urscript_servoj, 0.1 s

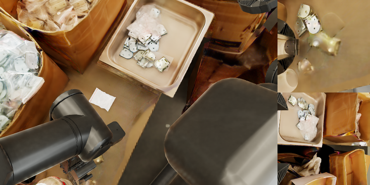R joints 36 -25 -78 -151 -27 70 70, 264 -443 241, 77 30 -57, 37 -93 0, 94. L joints 58 161 46 -131 92 70 2, 285 214 46, 5 36 -93, -98 19 2, 32. Camera 126 112 915, 20 -22 -95, -74 -67 0
servoj([0.6206, -0.4296, -1.3572, -2.6425, -0.4763, 1.2142, 1.2177]) # right
rq_move(0) # right
servoj([1.0206, 2.8123, 0.8055, -2.2928, 1.6105, 1.2243, 0.0363]) # left
rq_move(169) # left

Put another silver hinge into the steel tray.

servoj([0.8409, 2.6505, 0.8745, -2.4120, 1.4628, 1.1633, -0.2199]) # left
rq_move(198) # left
